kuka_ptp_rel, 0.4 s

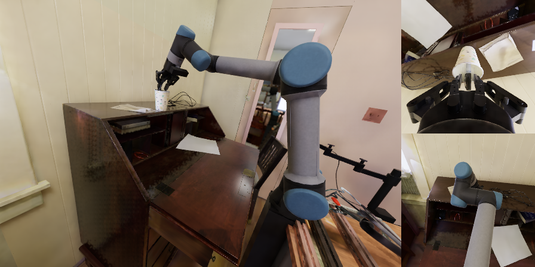R joints -183 -70 69 -120 -97 -169, 754 59 380, 51 -16 -84, 28 96 -1, 32. Camera 193 678 422, 39 -86 -32, -87 -46 17

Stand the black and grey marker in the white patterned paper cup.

PTP_REL {A1 0.09, A2 -2.52, A3 -0.78, A4 3.34, A5 -0.02, A6 0.10}
GRIP(34.5)
